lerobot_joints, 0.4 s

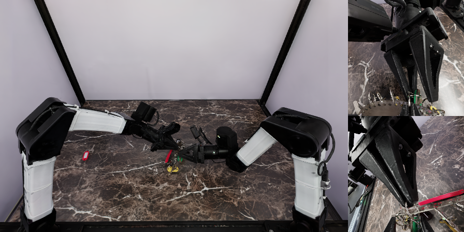R joints 41 116 39 62 -46 30, 267 -33 78, 8 98 -18, 74 -18 -64, 28. L joints -40 115 75 -9 48 41, 287 -6 94, -15 -85 -51, -98 17 0, 2. Camera -171 2 656, 76 0 -65, -1 -100 0
{"right_j1.pos": 41.2, "right_j2.pos": 116.0, "right_j3.pos": 39.3, "right_j4.pos": 61.6, "right_j5.pos": -46.2, "right_j6.pos": 29.7, "right_grip.pos": 31, "left_j1.pos": -40.2, "left_j2.pos": 115.3, "left_j3.pos": 74.8, "left_j4.pos": -8.9, "left_j5.pos": 47.7, "left_j6.pos": 41.3, "left_grip.pos": 2}

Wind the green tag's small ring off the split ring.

{"right_j1.pos": 40.7, "right_j2.pos": 116.3, "right_j3.pos": 40.1, "right_j4.pos": 60.6, "right_j5.pos": -43.9, "right_j6.pos": 30.0, "right_grip.pos": 30, "left_j1.pos": -40.2, "left_j2.pos": 115.5, "left_j3.pos": 75.0, "left_j4.pos": -10.1, "left_j5.pos": 48.1, "left_j6.pos": 41.3, "left_grip.pos": 0}
